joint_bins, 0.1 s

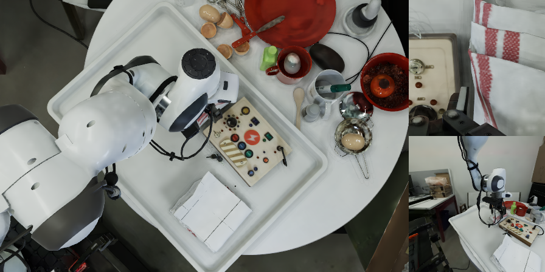R joints -10 50 5 -103 -12 154 11, 628 -39 53, 0 0 -100, 12 99 0, 88. Camera 417 -254 1312, 12 12 -99, 70 -72 0

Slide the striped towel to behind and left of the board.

128 129 128 129 128 128 127 255
